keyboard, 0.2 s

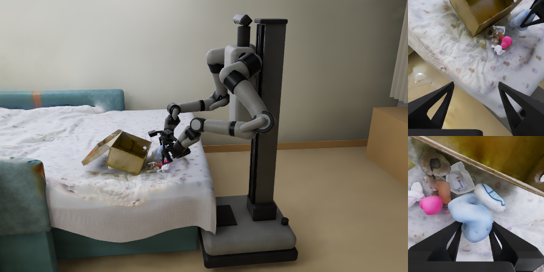R -223 770 1870, -23 97 -11, -37 1 93, 48. L -156 681 1541, -47 79 39, 64 0 77, 89. Base. Camera 1047, 0 34 94, 100 0 0

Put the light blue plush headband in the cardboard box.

R> a4 r36 w5 i1 e1 j1 x6
